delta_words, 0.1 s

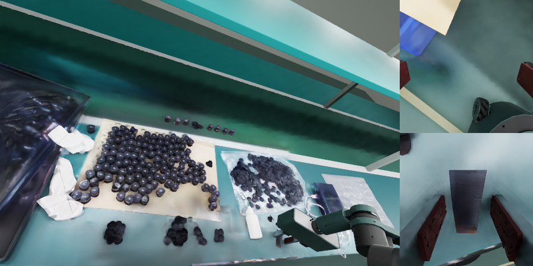R 533 562 136, 0 100 0, 91 0 -40, 34. L -350 680 -296, -23 88 41, 72 -13 68, 86. Base. Head -34 56. Camera 577, 29 71 64, 92 -38 0

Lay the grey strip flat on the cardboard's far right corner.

R left 1 down 1 tipaway 0 open 1 L right 0 tipaway 0 B500500500 E500500
